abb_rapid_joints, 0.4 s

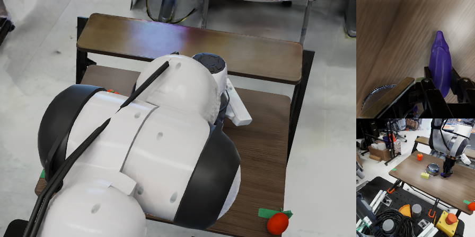R joints -12 46 5 -105 -7 151 -127, 625 -73 19, 0 1 -100, -82 -58 0, 27. Camera 87 -146 975, 54 13 -83, 24 -97 0
MoveAbsJ [-12.3,45.9,5.4,-105.3,-7.4,150.9,-127.4], vmax, fine, tool0;
g_MoveTo 27.4;

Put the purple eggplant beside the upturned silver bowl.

MoveAbsJ [-12.3,45.8,5.4,-105.3,-7.6,150.9,-127.3], vmax, fine, tool0;
g_MoveTo 67.3;
